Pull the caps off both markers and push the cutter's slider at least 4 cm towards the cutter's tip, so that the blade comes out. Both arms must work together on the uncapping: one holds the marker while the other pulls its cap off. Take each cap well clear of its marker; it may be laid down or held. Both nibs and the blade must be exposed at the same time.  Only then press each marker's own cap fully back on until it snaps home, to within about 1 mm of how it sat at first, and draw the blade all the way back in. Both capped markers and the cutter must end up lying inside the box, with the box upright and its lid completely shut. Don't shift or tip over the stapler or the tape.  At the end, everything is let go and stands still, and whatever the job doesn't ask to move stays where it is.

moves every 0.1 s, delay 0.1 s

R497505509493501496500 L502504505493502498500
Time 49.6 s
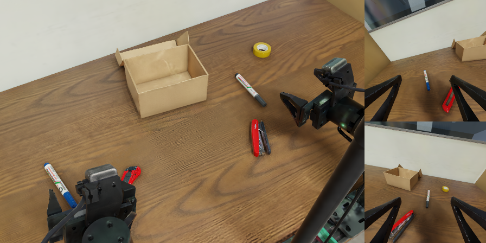C550 R566629382449507585584482552095 L458631321452514586586526544094

R493510518485502493500 L504508509485503496500
R490512523480503491478 L505507512480504495500
R490499526482504493478 L504496513481504498500
R490493529485505494460 L503494514481504500460
R490493531485505494462 L502495514481504500460
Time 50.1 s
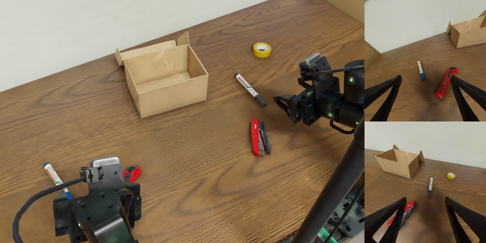C550 R562639389454541579582485556058 L461640324461543581592526531073

R490496531484506493479 L502496514481504499467
R490497532483506492500 L501495515481504499485
R490497533484506492500 L501495517481505499493
R491495535485507493500 L501495518482505499500
R491496535485507493500 L502495518482505499500
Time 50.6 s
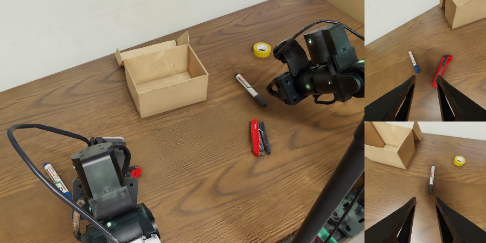C550 R558645398467571562582489556037 L464644328471571564595525515041

R490498536485506492500 L502496518483505499500
R489499536485506492500 L501495520483505499500
R489500537485506492500 L501497520482506498500
R489501537485506492500 L501496521483506498500
R489502537485506492500 L502497521483506498500
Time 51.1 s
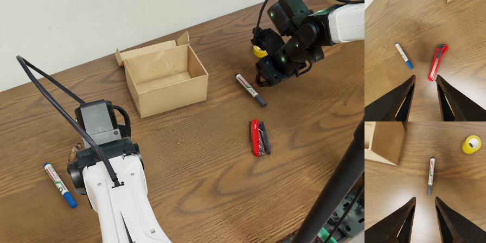C550 R554649408484591538584493554037 L466648331482591538598519501041

R489502537485506492500 L503498521483507498500
R489503537484506492500 L503499522483507498500
R489506536486505492500 L503500523483507497500
R489508533487505493500 L503501522483507497500
R493505524493504496500 L501499519490505499500
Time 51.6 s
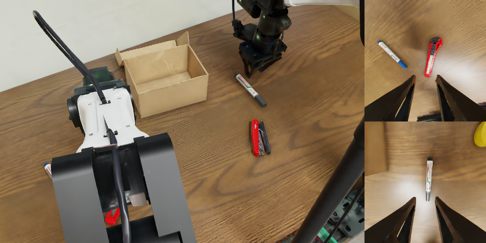C550 R550653419501599510586494551037 L469650335492599509599509490041

R495506520495503498500 L501500518490505499500
R497505515495503498500 L502500516487506498500
R497505514497502499500 L502500517490505498500
R499504511 L501503515492505499500
R500500508 L501501513492505499500
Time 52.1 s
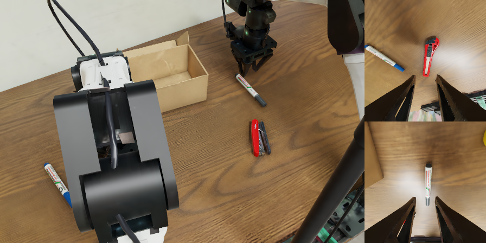C550 R549657423505600503587494549037 L469652339496600491599502485041

R500497508 L502503513492505498500
R500497507 L501503512494505499500
R500498507 L501503510495504499500
R500499506 L501503509495504499500
R500501503 L501505509495504499500
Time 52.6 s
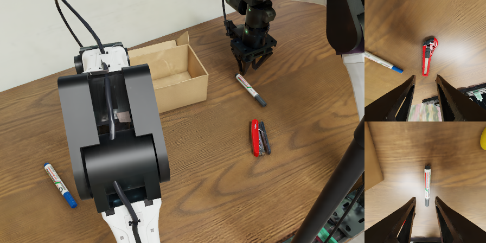C550 R549656424505600504587494548037 L470654340499598480598497482041

L501503508497504500500
L501501508499503500500
L501498507
L500497507
L501498506
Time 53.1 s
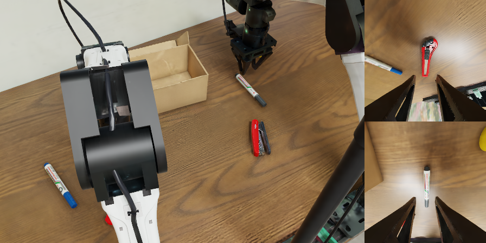C550 R549656425505600504587494548037 L470655341500597476598496481041

L501498506
L501499505
L500500503
hold
hold
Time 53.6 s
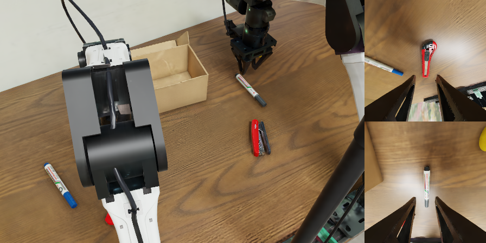C550 R549656425505600504587494548037 L470655342499597477598496479041

hold
hold
R501512501 L501509502500501500460
R502522501 L502517503500503500460
R503523499 L502517501500503500486
R505527494497500498500 L502520497
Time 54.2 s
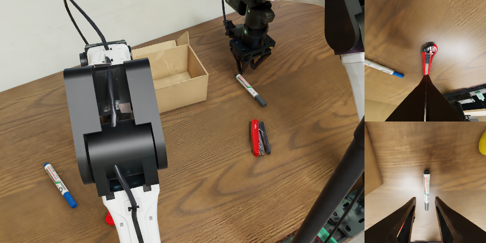C550 R548659426504600505588494548037 L470657345498598478597497477000

R504526495 L502522494
R504525495 L502523493497501500500
R505521494 L503520492497501499500
R505518494 L502517492
R504516495 L502515492
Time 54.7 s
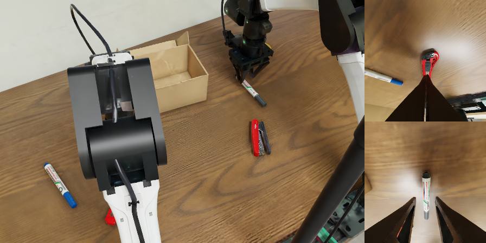C550 R548666426504600504588494548037 L470663345498598479597497476000

R504516495 L502516492
R504517494 L502516491
R504516494 L502515491
R505516494 L502514491
R504513494 L502511492
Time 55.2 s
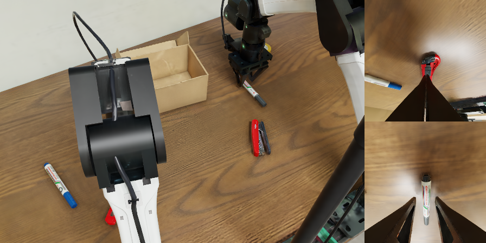C550 R548669426504600504588494548037 L470667345498598479597497475000

R504511494 L502509492
R504509495 L502508492
R504508495 L502508492
R504508495 L502508492
R504508495 L501505494
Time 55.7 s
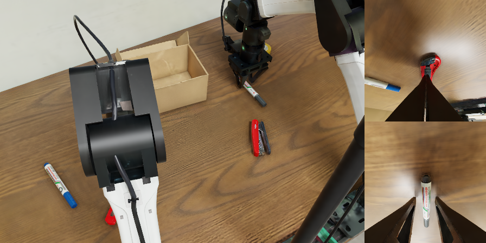C550 R549670425504600504588494548037 L470668344498597477597496475000

R504506496 L501503497
R502503498 L500501499
L500501499
hold
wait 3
R501501499500499500463 L502508496498499499500
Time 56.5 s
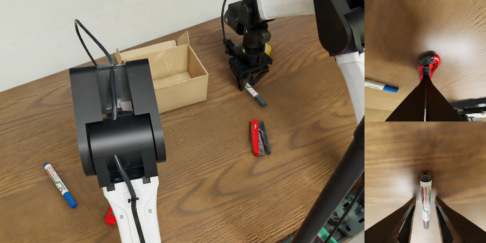C550 R549672425505600503588494548037 L471669343498597477597496475000

R501501499500499500463 L504515493496499498500
R501500498499500500487 L506523487493499497500
R501500498499500500487 L509530482490499495500
R497486494498499502487 L510534479489499495500
R493472491497499504490 L511537476488498494500
R489460489497499506490 L513540475487498493500
R480449490499499510490 L509538466486498494500
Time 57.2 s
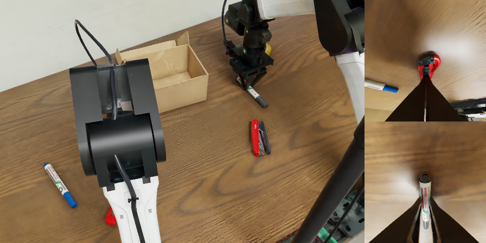C550 R550671421506600496588496548014 L471669343498597477597496475000

R470440493502499514490 L506536457484498495500
R465434493503500516490 L504536448482499496500
R462436488502500516490 L504536445481499496500
R459440483500499516490 L504535442480499495500
R459443479499499516490 L504535441480498495500
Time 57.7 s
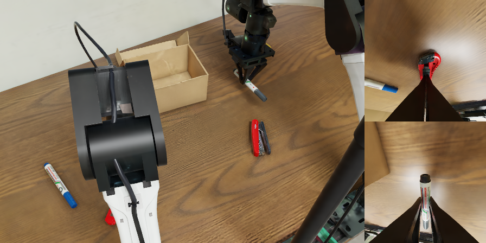C550 R544657415495599490587509548014 L470669341497598479597497475000

R467453486501500514490 L505535444480498494500
R467453484501501514490 L505535444480499494500
R466452481500501514490 L505534443480499494500
R461448476499500516490 L505534441480498494500
R467452482501500514490 L506534445480498494500
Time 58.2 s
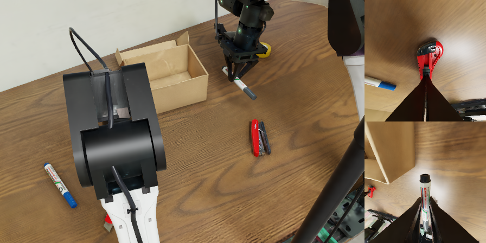C550 R534650408484597484586521547014 L469669337498598479597497475000

R467453480501500514490 L506533445481499494500
R466454476499500514490 L506533444481499495500
R461452471498500515490 L506532442481498494500
R468456476499500513490 L507532445481498494500
R467457476499500514490 L507531445481498494500
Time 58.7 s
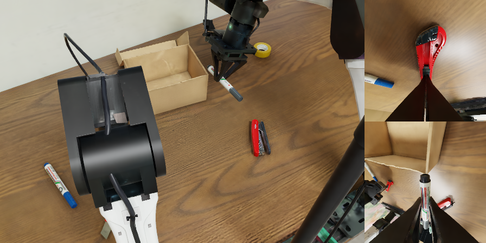C550 R524643400474594480583533546014 L468669333498598479597496475000

R465458474499501515490 L507531445481498494500
R461457467498500516490 L507530443482498494500
R470462472498500513490 L507530446482498494500
R472470469496500512490 L507529446482498494500
R469476468495500513490 L507529445482499494500
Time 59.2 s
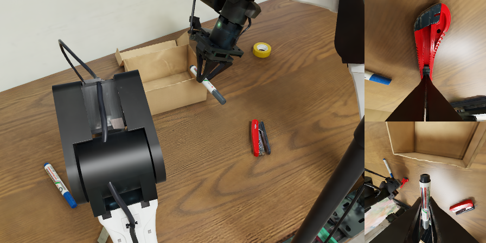C550 R513637393463590477578544544014 L467669330498598479597496475000

R469477465495500513490 L508528445482499494500
R470477464494499513490 L507520461488499495500
R473478467494500512490 L506513478493499496500
R479479472495500510490 L505511484495499496500
R487478478497500507490 L501503487496499499500
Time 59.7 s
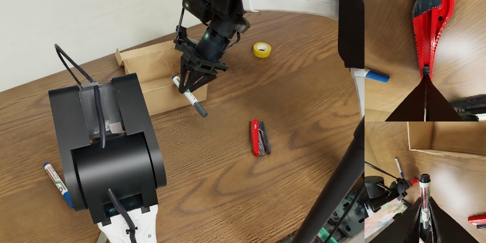C550 R503640383453584472573554542014 L467669328498598479597496475000

R492476485498500506490 L496493492498500501500
R494474490500500506490 L502481497499496498500
R495475491501499506490 L508469501501493495500
R495475491501499506490 L506469510505492496500
R495476491501499506490 L510463527511488495514
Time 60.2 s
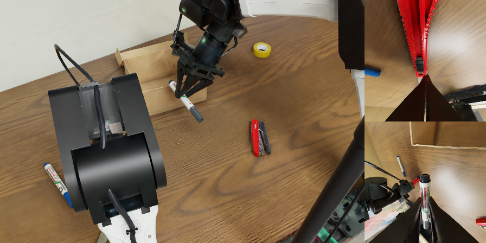C550 R502639381452583471573556539014 L469665324503596472597491477000

R495479492501499505490 L517460530512484491512
R497488495500499503490 L514467526511486493508
R499497498 L519466528512484491528
L524463528511481488528
L520468526510484491513
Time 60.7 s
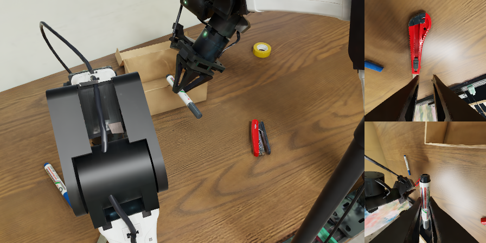C550 R501633379448581471570559541014 L474658330515597478598483491033

L523466528511483489500
L528462529511482488500
L522466526510485490500
L525463527511484489500
L528459527511482487500
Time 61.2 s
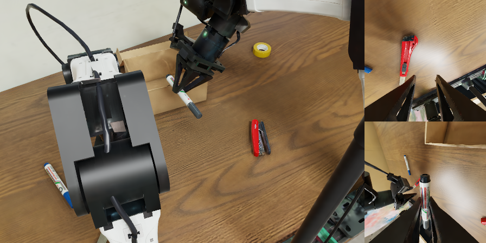C550 R501633379448581471570559541014 L482650339531595490595470509039

L523463523510486489500
L525459525510484488500
L528457526510482487500
L524462522509486489500
L526458524510484488500
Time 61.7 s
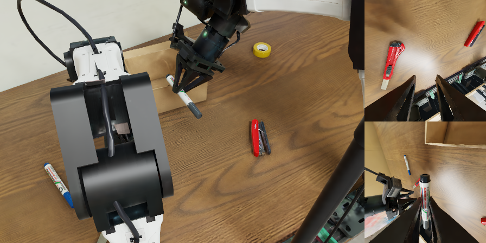C550 R501633379448581471570559541014 L490642346544590502587457524039

L526458526511483487500
L523460523510485489500
L522460520509487489500
L519463519508488489500
L518463518508489490500
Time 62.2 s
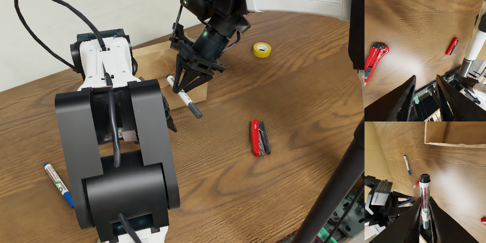C550 R501634379449581471570559540014 L497635353552584515577446535039

L517464516508490491500
L513467513508493493500
L512469510507494494500
L511471509507494495500
L511471509507495495500
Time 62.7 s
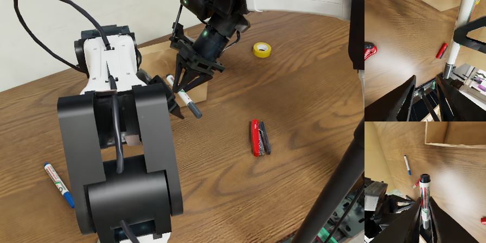C550 R501633379448580471569559541014 L500631358555580523570441540039

L511472508507495495500
L511473507506495495500
L511475506505496495500
L510477503505497496500
L508479503505498497500
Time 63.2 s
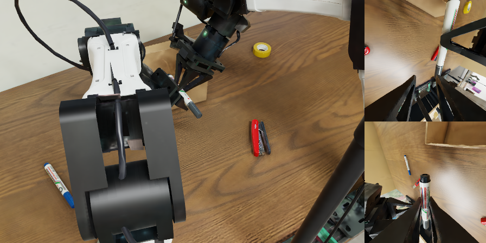C550 R501633379448580471569559541014 L502628360556578528565438543039

L506480501505499497500
L506481500505500497500
L505481500505500498500
L505481500505500498500
L504484501504500498500
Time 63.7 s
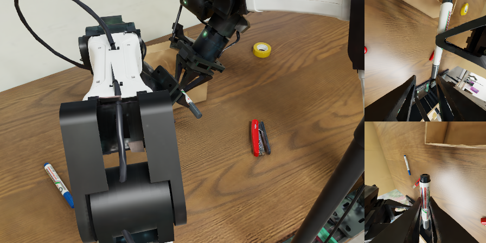C550 R501633379449581471569559541014 L502625360557577530564436542039

L503490501
L502495502
L501496502
L500497502
L499497502
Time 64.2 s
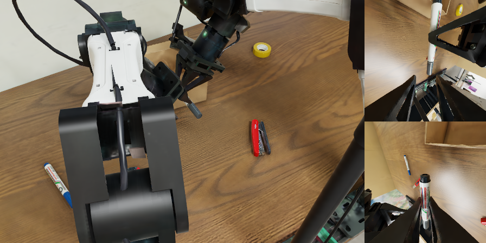C550 R501633379449581471569559541014 L503623360558575531563434541039

L499498501
hold
hold
hold
L506505503500501501500
L511509505501503501500
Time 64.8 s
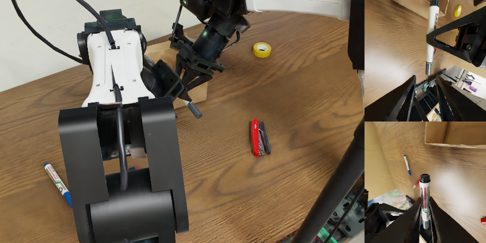C550 R501634379449581471569559541014 L504623361558575532563434540039

L513512506501503501500
L511515504499503501500
L507519501497501501500
L505522500496500501500
L504525499494499501500
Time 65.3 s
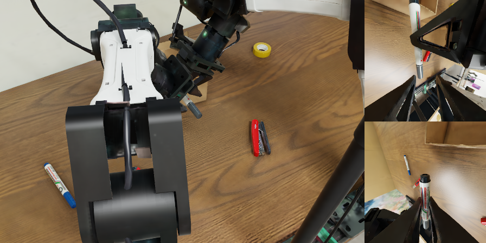C550 R501634379449581471569559541014 L508622363559573534566432533039

L503528497493499501500
L503528498493499501500
L502530498493499501500
L500528497493499501500
L499527495492498501500
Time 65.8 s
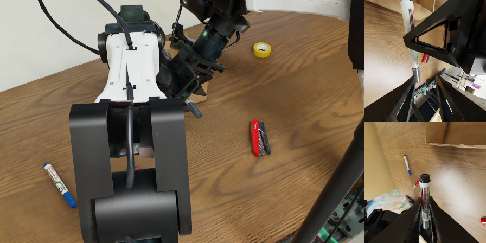C550 R501634379449581471569559541014 L511623365560573534565431532039

L498525495493498502500
L498525496493499502500
L498524496493499502500
L497523496493499502500
L498520496494499501500
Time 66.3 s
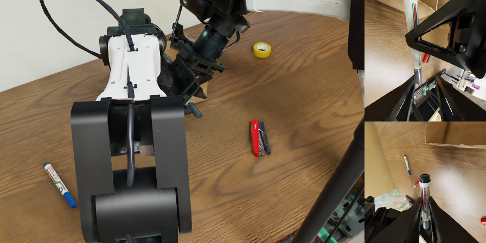C550 R501634379449581471569559541014 L511626364559574533565432534039

L498512498497499501500
L499505499
hold
hold
hold
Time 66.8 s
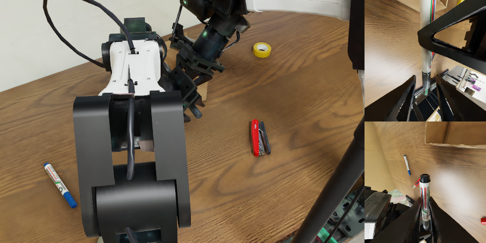C550 R501634379449581471569559541014 L510630363558575531566434537039

hold
L500499500500501500461
L500499500500501500461
L500499501500501500486
L500499501500500500487
L500499501500500500487
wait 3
R500499507503501500490 L505499497499502498490
R500499513505503500490 L510499493498503496490
R500498519507504500490 L515499490497504494490
R500498524509504500490 L519499486496505492490
R500496530511505501490 L524499482494506491490
R500496536513507501490 L528498479493507489490
R501495541515508501490 L531498476492508487490
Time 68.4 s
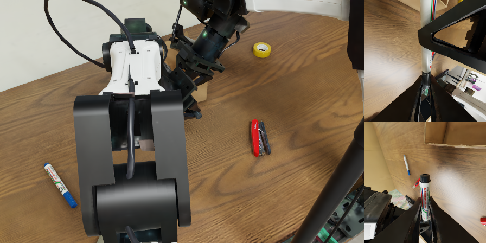C550 R501634380449581471570559541014 L510630363558576530566435537014

R501495545516508501490 L534498474491508486490
R502494548517509501490 L535498472491508485490
R504495535513507500490 L526496482494505487490
R508508509508503494490 L499504494495501497490
R513517496507501490490 L482514500495499505490
R517522489506500487490 L473518507497499509490
